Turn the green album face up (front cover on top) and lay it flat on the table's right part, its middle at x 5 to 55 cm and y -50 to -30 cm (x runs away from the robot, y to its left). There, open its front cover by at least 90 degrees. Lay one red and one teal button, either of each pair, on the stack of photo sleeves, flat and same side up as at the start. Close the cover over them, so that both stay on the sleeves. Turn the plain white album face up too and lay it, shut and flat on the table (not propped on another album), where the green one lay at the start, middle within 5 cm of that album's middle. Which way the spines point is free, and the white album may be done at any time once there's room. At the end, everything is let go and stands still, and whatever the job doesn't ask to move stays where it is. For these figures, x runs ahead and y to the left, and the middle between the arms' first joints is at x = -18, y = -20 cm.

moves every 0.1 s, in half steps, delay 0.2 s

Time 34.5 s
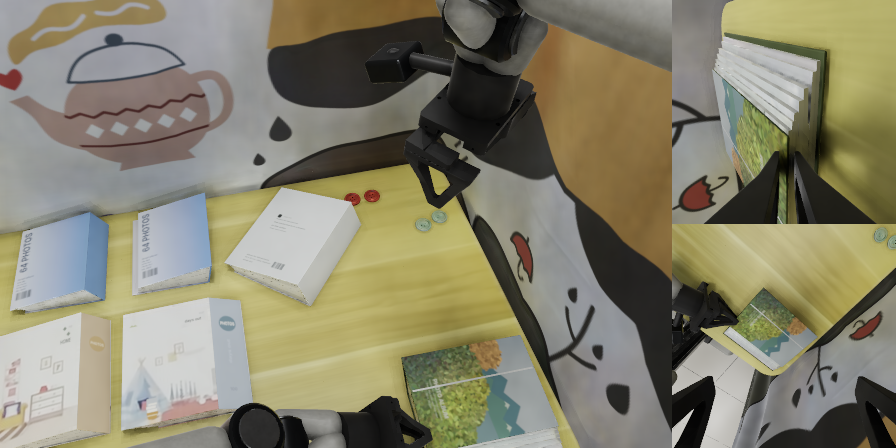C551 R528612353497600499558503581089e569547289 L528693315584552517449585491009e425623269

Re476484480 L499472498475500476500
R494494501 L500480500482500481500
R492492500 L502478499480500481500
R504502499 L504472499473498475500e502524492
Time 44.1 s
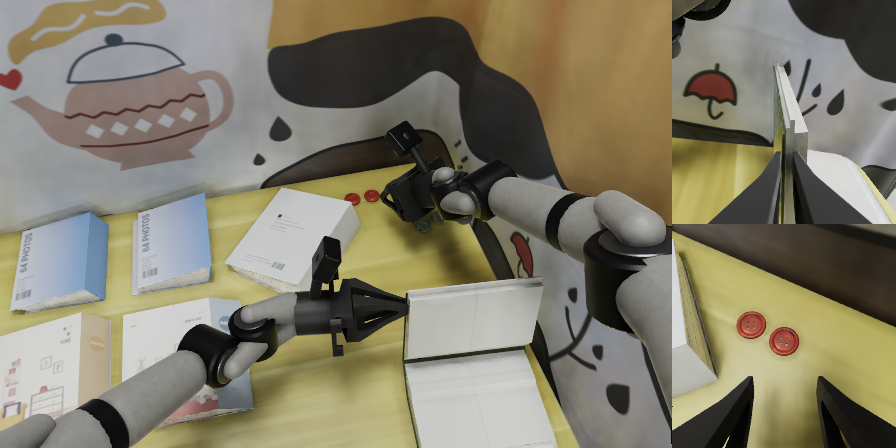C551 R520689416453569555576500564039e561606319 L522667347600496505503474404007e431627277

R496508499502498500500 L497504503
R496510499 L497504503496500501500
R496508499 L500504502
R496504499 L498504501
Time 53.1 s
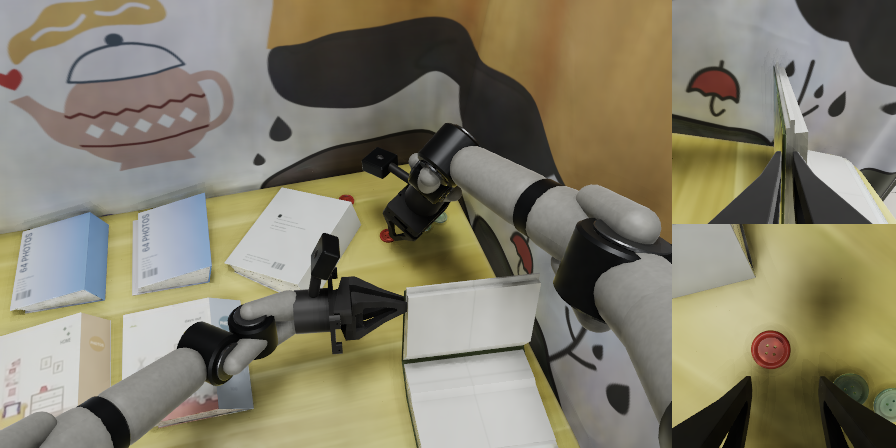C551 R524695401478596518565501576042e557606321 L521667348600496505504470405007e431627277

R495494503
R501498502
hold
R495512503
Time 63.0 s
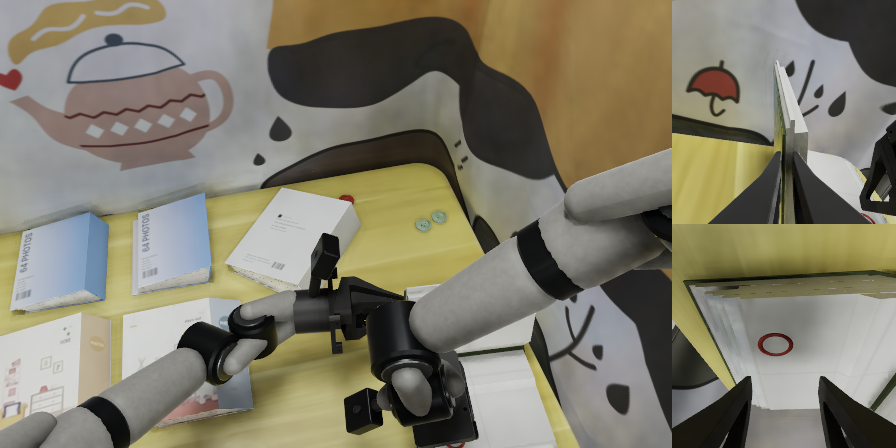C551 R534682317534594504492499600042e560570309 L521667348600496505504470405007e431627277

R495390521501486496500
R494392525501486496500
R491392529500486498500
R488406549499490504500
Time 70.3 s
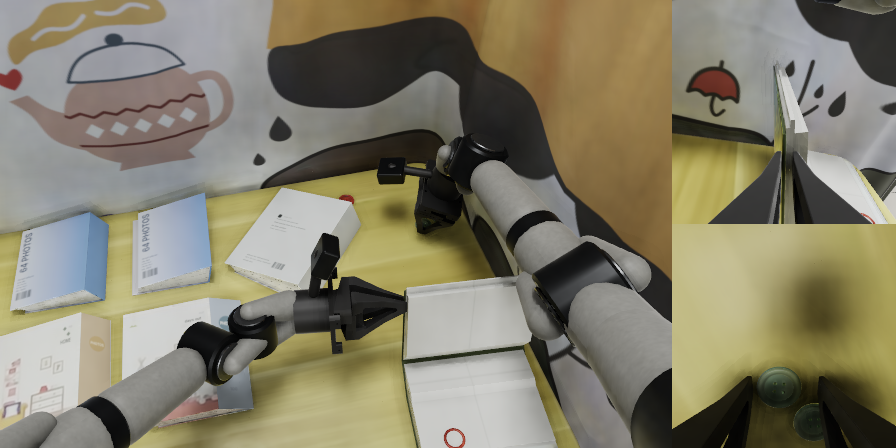C551 R534700409478597505520499598039e555618322 L521667348600496505504470405007e431627277

R497504495498500501492
R501506496498500500492
R503506495499500498492
R503506495499500498492
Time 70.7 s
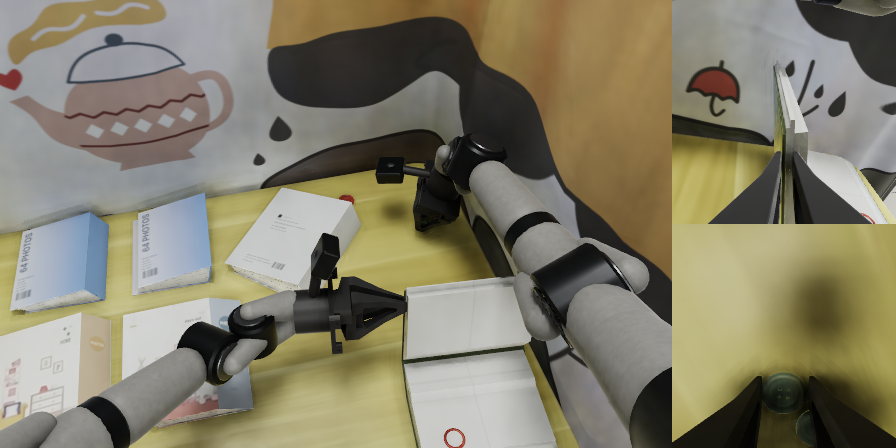C551 R533700409477597505521500598028e555619322 L521667348600496505504470405007e431627277

R500502498500500500492
R502502500500500500495
R500502500500500500495
R500504498498500500506
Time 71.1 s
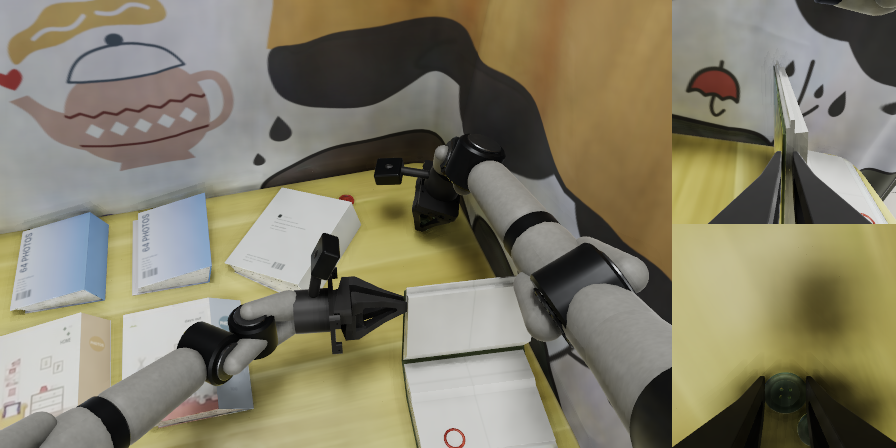C551 R533700408478597505519500598025e554619322 L521667348600496505504470405007e431627277

R502504499
R501504496
hold
hold
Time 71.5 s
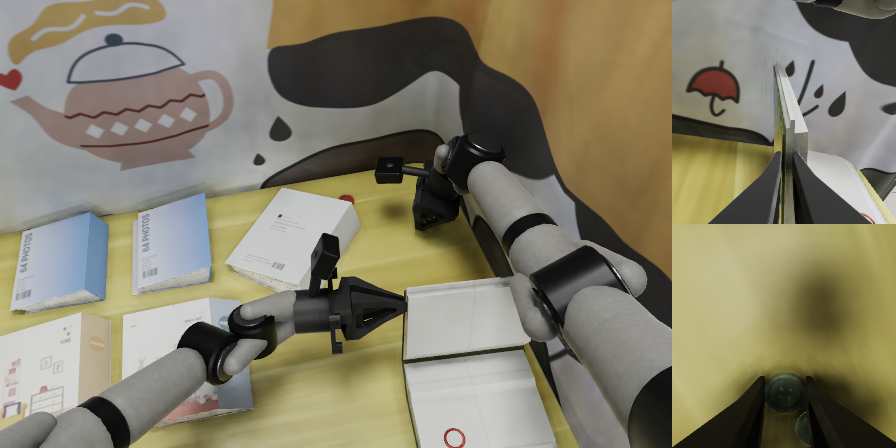C551 R533700409478597504520500598025e554619321 L521667348600496505504470405007e431627277

hold
hold
R499474494500500498500
R502470492
R507436496501500496500
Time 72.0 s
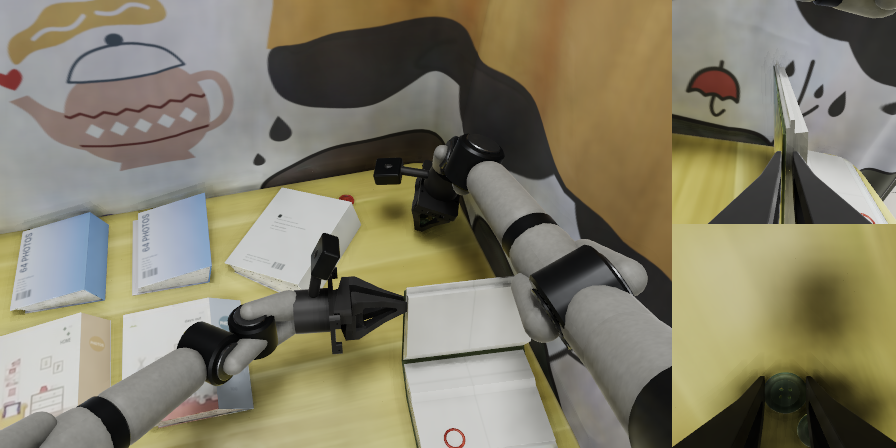C551 R533700408478597504519500598025e554618321 L521667348600496505504470405007e431627277

R502410492504498491500
R498414501506500491500
R481406493507496489500e541438491
R470402470503492486500e546434488
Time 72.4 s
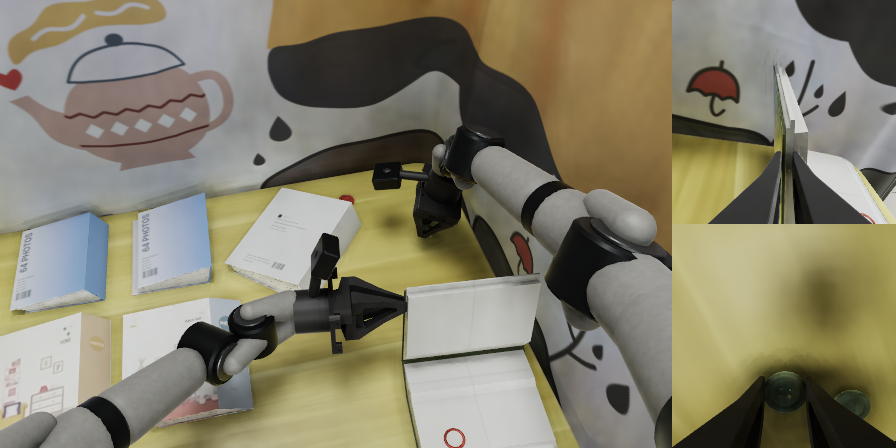C551 R533694402482598500518504598025e556606321 L521667348600496505504470405007e431627277

R465396457502492484500
R468384463506492485500
R466384461504492484500
R464388454502492484500
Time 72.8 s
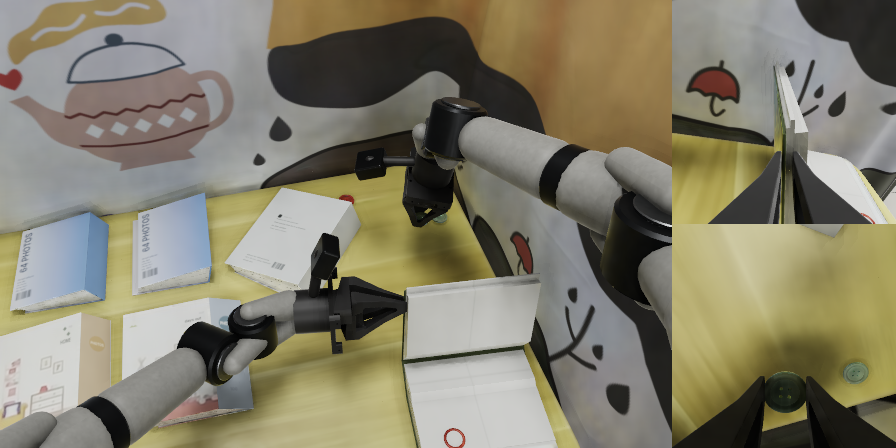C551 R528678394493600499515502599025e562594319 L521667348600496505504470405007e431627277

R463392450500490484500
R461392449500490484500
R461392449500490484500
R469430468500492490500
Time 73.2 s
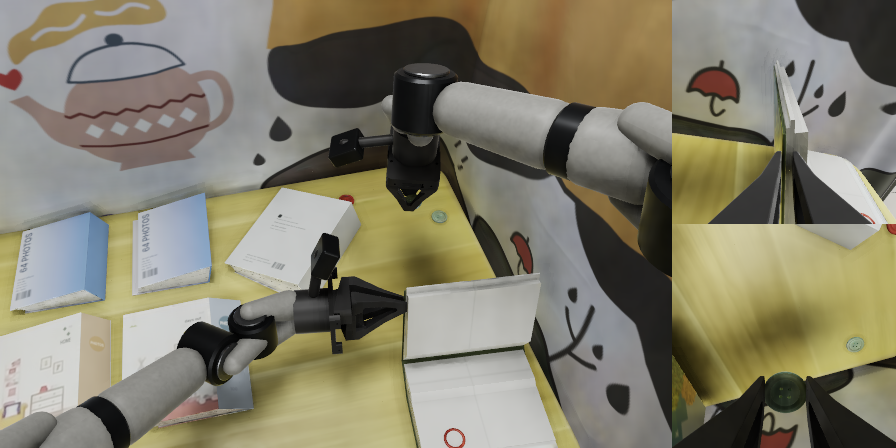C551 R523658385504600499510500600025e562580316 L521667348600496505504470405007e431627277

R479470485
R496498493
R499500494
R497496495
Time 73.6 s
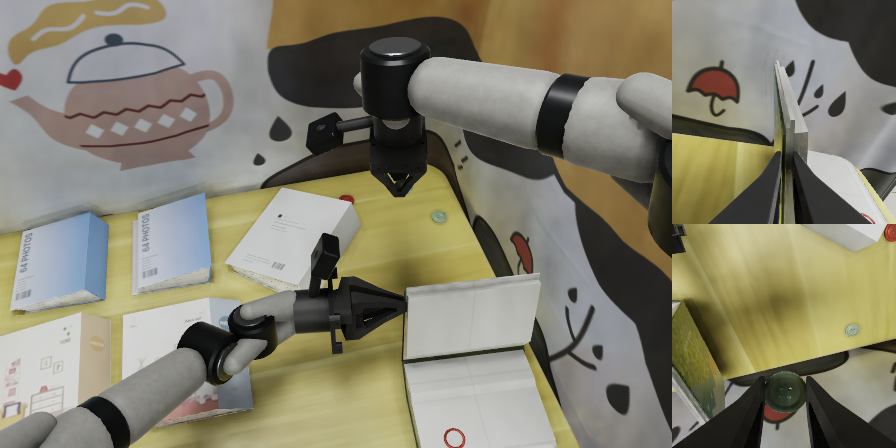C551 R518647381510599500506499600025e560572313 L521667348600496505504470405007e431627277

R497496495
R497496497
R499498498
hold
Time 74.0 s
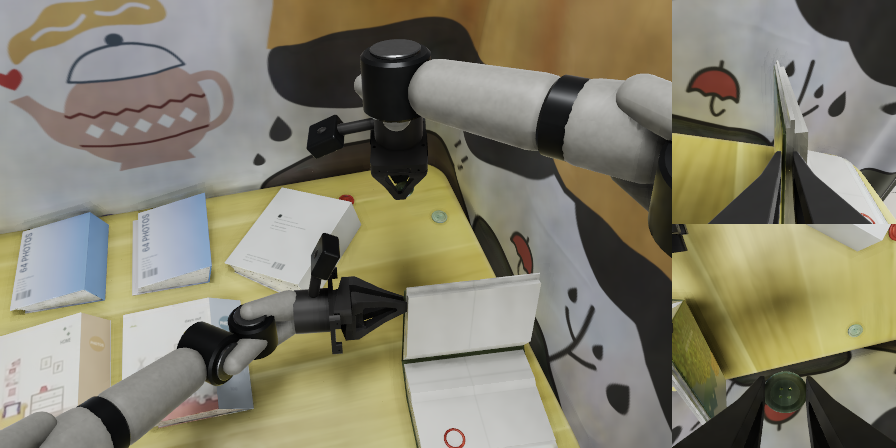C551 R518648380510599500506500600025e560572313 L521667348600496505504470405007e431627277

hold
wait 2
Re480480489
Re458464478
R493492511e443458472
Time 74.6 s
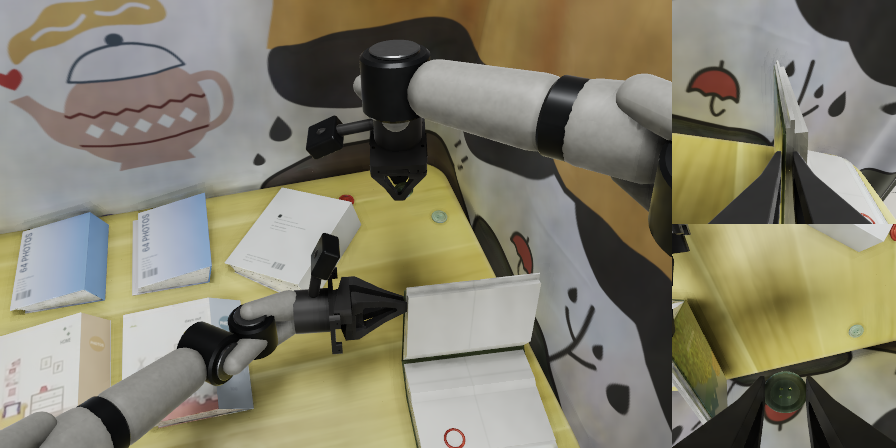C551 R519648379511599498506501600025e559571312 L521667348600496505504470405007e431627277

R487484509e448466475
R491486512506498501500
R502488517508500502500
R508490516506502499500
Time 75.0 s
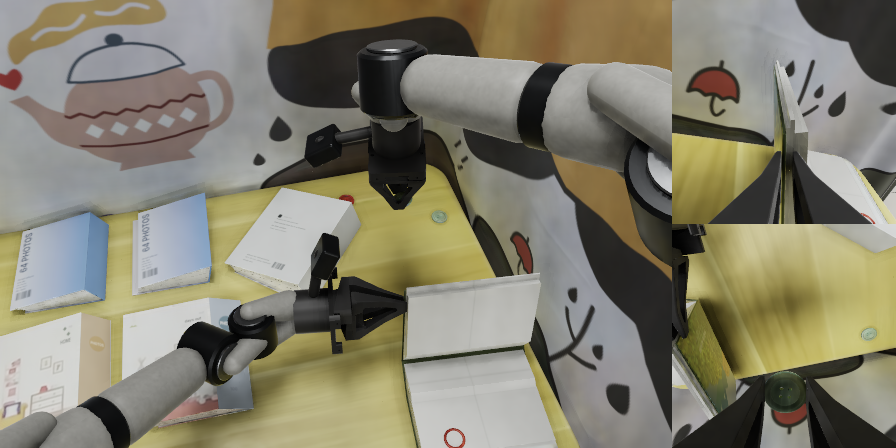C551 R517649377511599496505504600025e553566309 L521667348600496505504470405007e431627277

R506492510
R499496504
R494500499
hold
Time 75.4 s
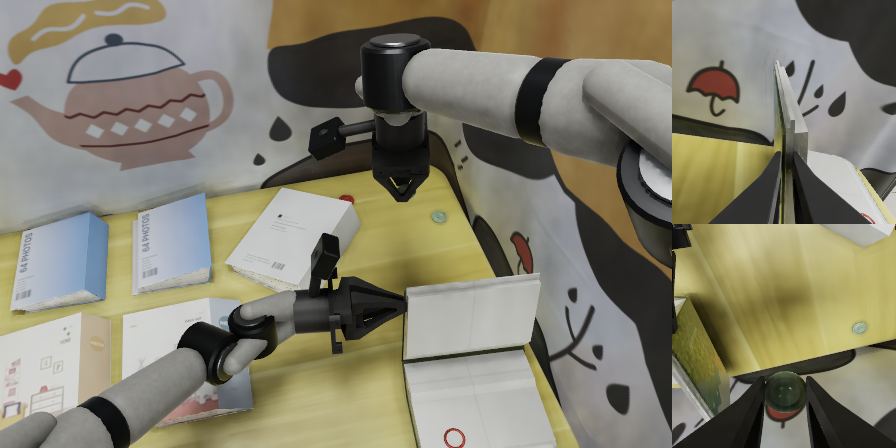C551 R519648379511599498506501600025e551566308 L521667348600496505504470405007e431627277

R503498503
hold
hold
hold
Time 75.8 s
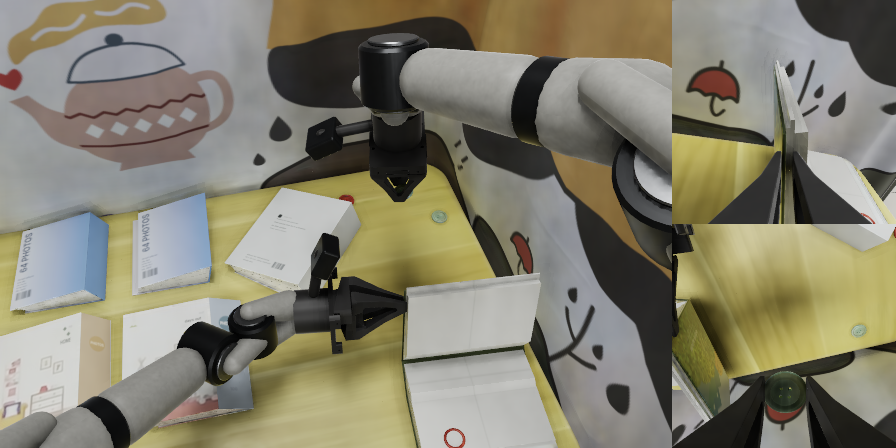C551 R518647379511599499506501600025e550565308 L521667348600496505504470405007e431627277

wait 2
R507496471501494496500
R514492442502488492500
R516488426502486490500
R515486456502492492500
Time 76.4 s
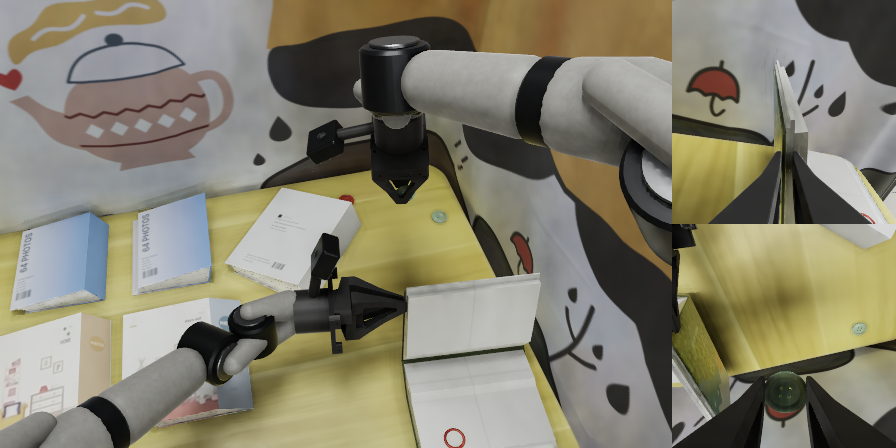C551 R519647376512599499503500600025e551563306 L521667348600496505504470405007e431627277

R518488457502494490500
R518490443503490488500
R518488426501486488500
R511486455501492494500
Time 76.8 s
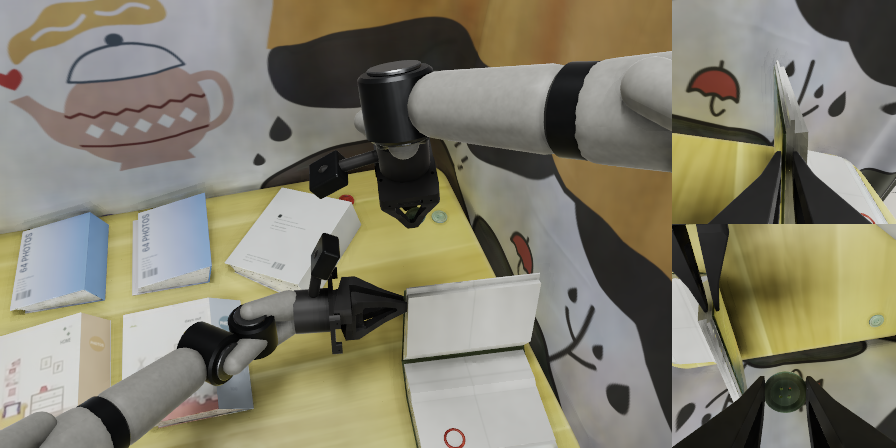C551 R521645365519598502495499600025e556557301 L521667348600496505504470405007e431627277

R517488457504492493500
R520490443504490491500
R520490425501486488500
R511488455502492492500
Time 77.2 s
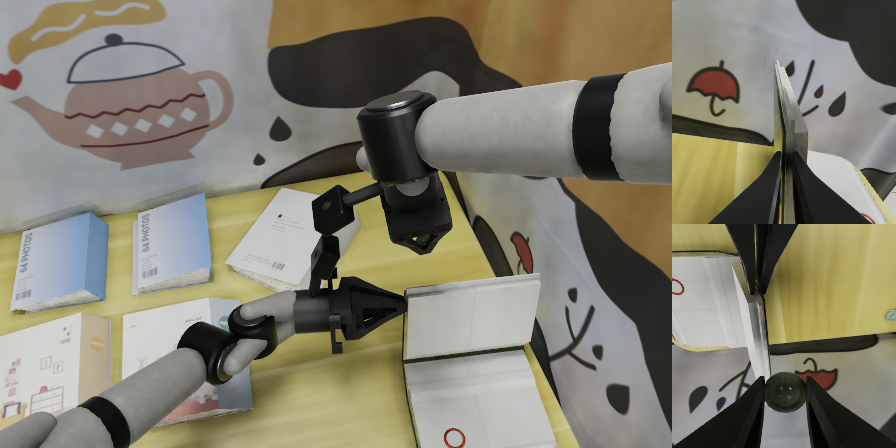C551 R524644354525597504487499599025e558551295 L521667348600496505504470405007e431627277

R517498457504492493500
R522510444502490490500
R526516426501488488500
R512506458504492493500
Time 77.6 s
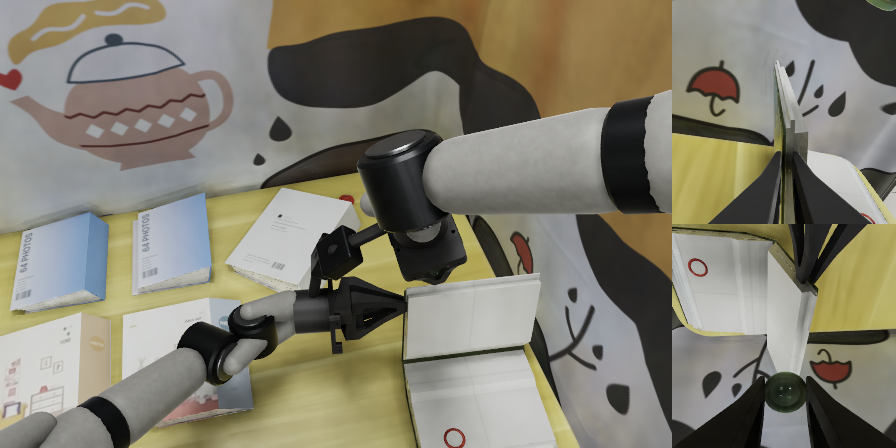C551 R527643343530595507479499598025e560547289 L521667348600496505504470405007e431627277

R515524471503496495500
R519546472501496496500
R525564457497494495500
R516546467
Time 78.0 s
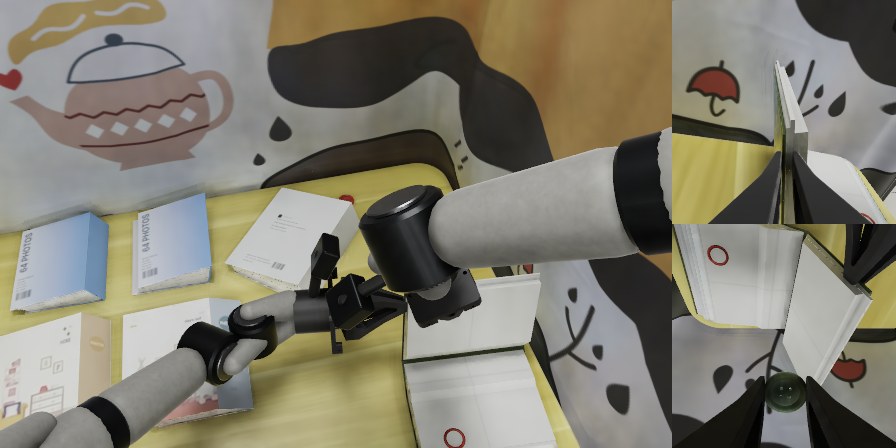C551 R529647335534593512473498596025e561546286 L521667348600496505504470405007e431627277

R512546482
R514560491
R516578483
R516554485
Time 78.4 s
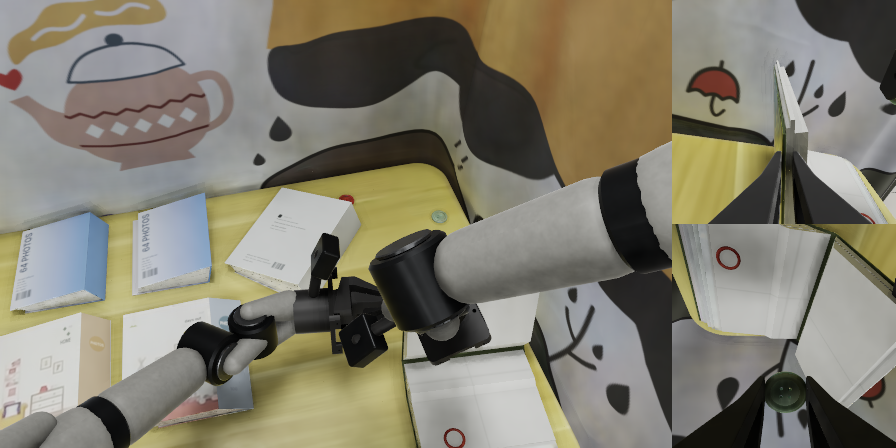C551 R533657330535593512471498596025e562549291 L521667348600496505504470405007e431627277

R511552488
R512560493
R516578485
R513554487e510550537
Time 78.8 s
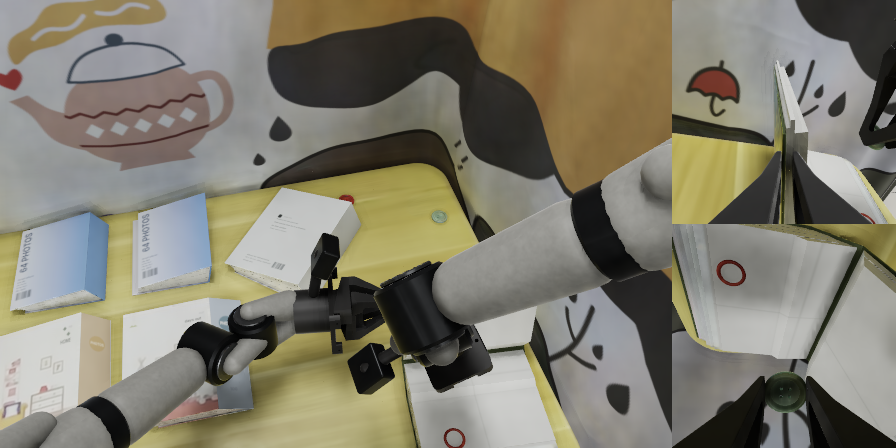C551 R535668328535593512470499596025e562556299 L521667348600496505504470405007e431627277

R513548491e511550533
R509550496
R512552493
R512542495
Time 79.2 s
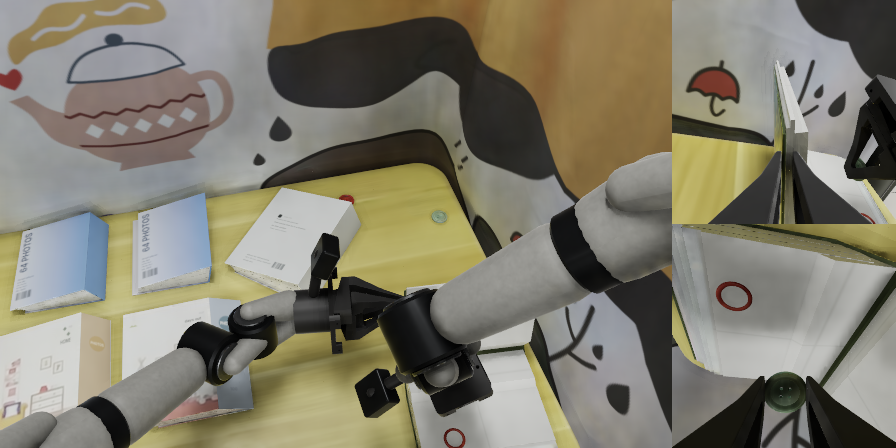C551 R537680326535593510471500596025e563566306 L521667348600496505504470405007e431627277

R508534494
R507522498
R507520498e509530513
R504518501e509530513
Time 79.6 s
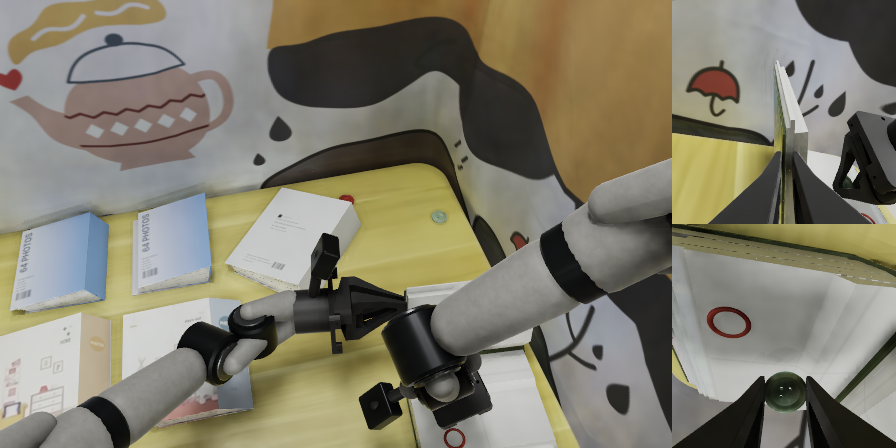C551 R539687325535593510471500596025e563573310 L521667348600496505504470405007e431627277

R502520499
R501516502
R501514504
R501514504
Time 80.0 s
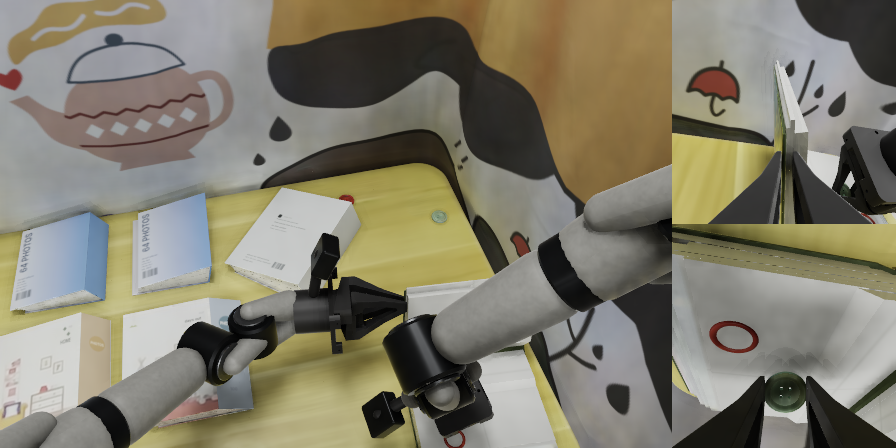C551 R540691324536593509471501596025e564577312 L521667348600496505504470405007e431627277

R500510502
R500506502502500499518
R501502504502500499518e505512503
R499500504500500498513
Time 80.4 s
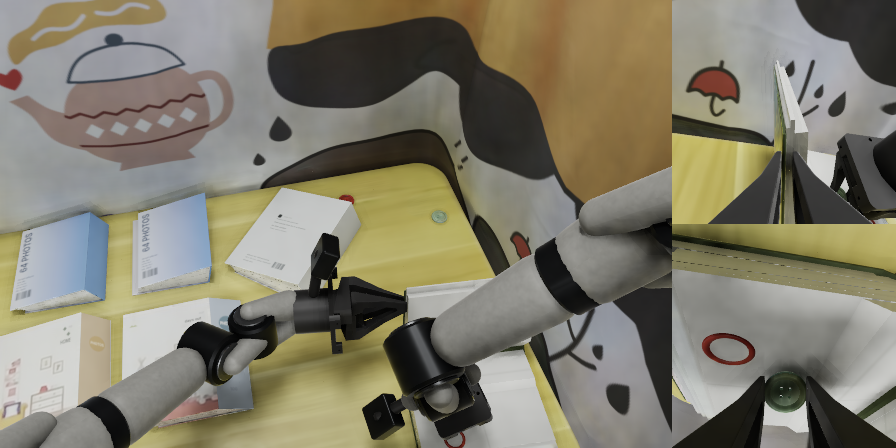C551 R540693324536593510471501596027e564579313 L521667348600496505504470405007e431627277

hold
R503500497
hold
hold
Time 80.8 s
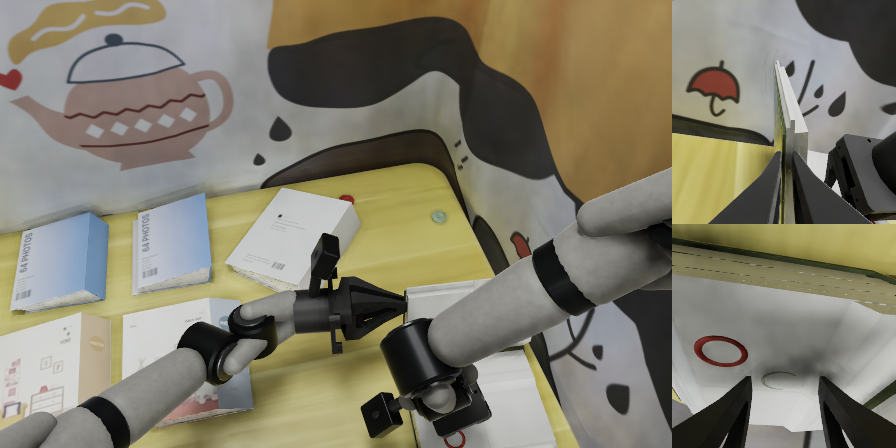C551 R539693325536593511471500596042e564580313 L521667348600496505504470405007e431627277

hold
hold
hold
hold
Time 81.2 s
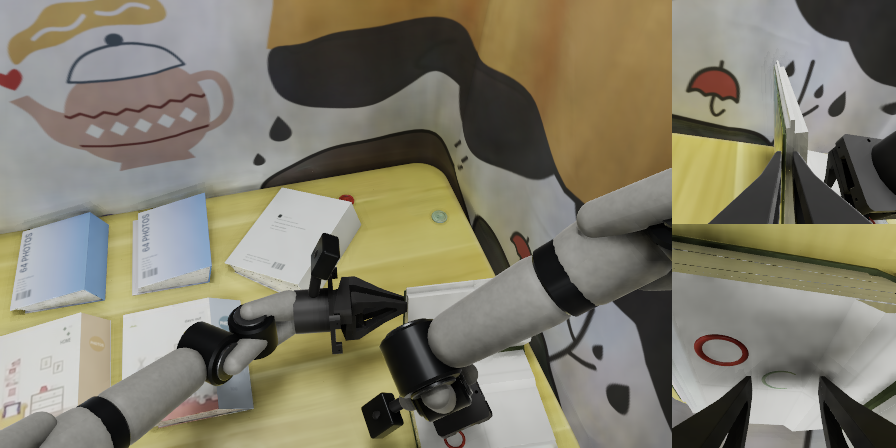C551 R540693325536592511471500596042e564580313 L521667348600496505504470405007e431627277

R500488500
R500476500
R499468504
R497466503
R498466501
R498466501
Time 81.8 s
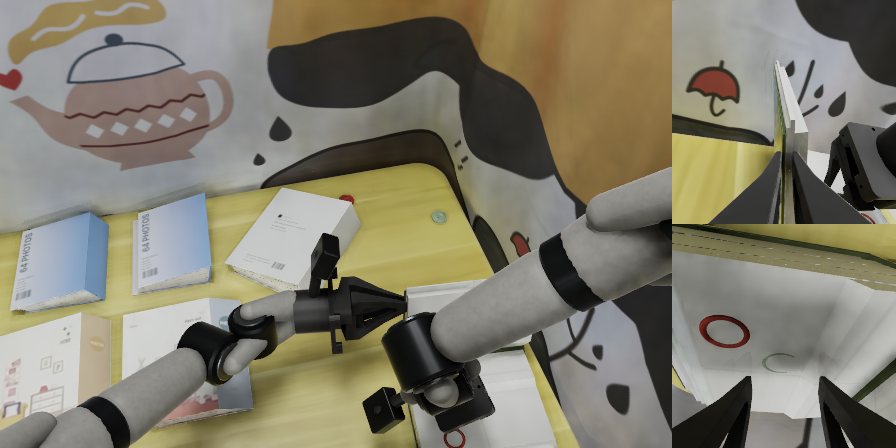C551 R540689325537592510472501596042e565577312 L521667348600496505504470405007e431627277

R498466501
R500472502
R495472503501498502505
R493472502501498502505e509482488
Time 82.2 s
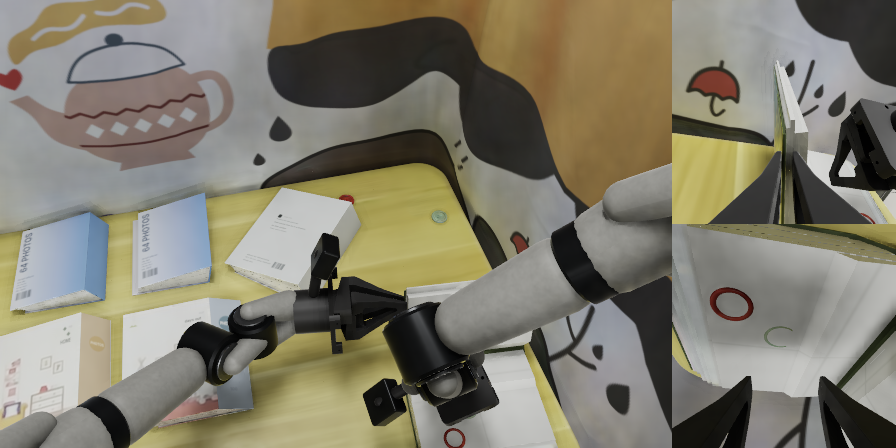C551 R540683325537592510472500596042e566571309 L521667348600496505504470405007e431627277

R489470504e507480487
R493468504
R495466505
R492466506
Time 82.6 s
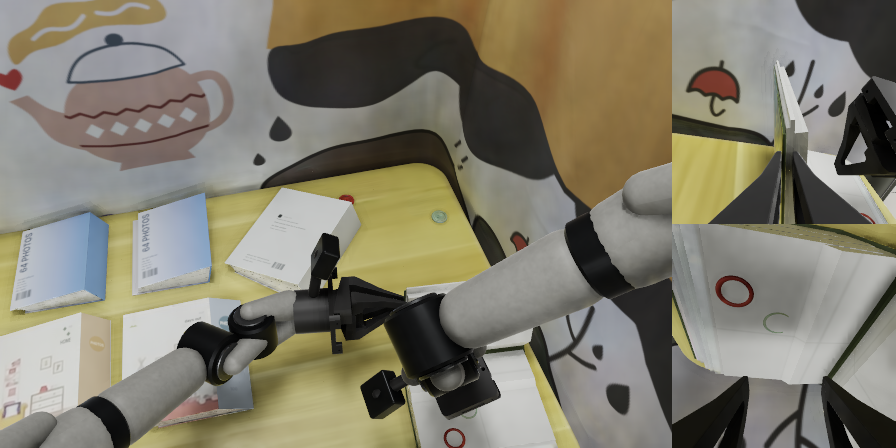C551 R539678325536593511472500596046e567568307 L521667348600496505504470405007e431627277

R490468506
R491474504
R489474504500498502506
R491472502500498500506
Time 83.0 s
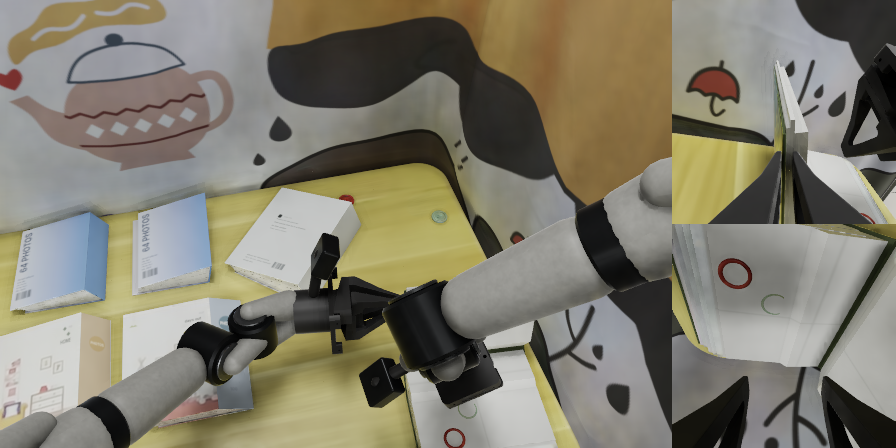C551 R538672327537592511472500596046e567563303 L521667348600496505504470405007e431627277

R488468505
R488468505
R488470505
R489470504
